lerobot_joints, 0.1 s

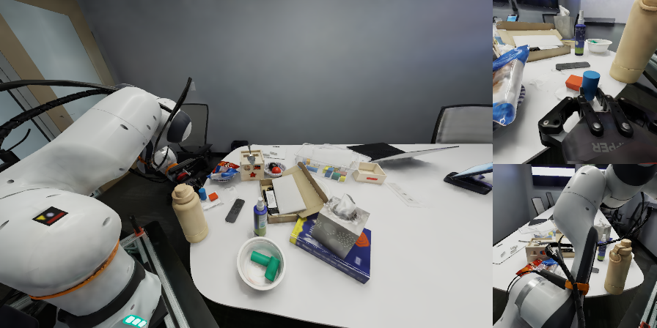R joints 29 63 35 -95 -62 68 -7, 348 258 39, 18 -94 -30, -98 -19 2, 30. Camera 132 -327 570, 58 62 -53, 71 -70 -4
{"j1.pos": 29.3, "j2.pos": 63.1, "j3.pos": 35.5, "j4.pos": -95.4, "j5.pos": -61.8, "j6.pos": 68.1, "j7.pos": -6.5, "grip.pos": 35}

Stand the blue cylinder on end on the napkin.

{"j1.pos": 28.9, "j2.pos": 63.0, "j3.pos": 35.6, "j4.pos": -96.0, "j5.pos": -61.4, "j6.pos": 68.3, "j7.pos": -6.5, "grip.pos": 0}
